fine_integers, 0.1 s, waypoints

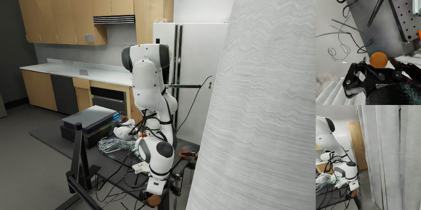R 164 -279 -4, -24 8 -97, 39 92 -2, 88. Camera 557 -842 750, -50 78 -37, 84 54 0
16435,-27895,-356,-5727,-28244,-483,8760

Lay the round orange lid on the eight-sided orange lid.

16859,-27820,-309,-5513,-27252,-868,8746
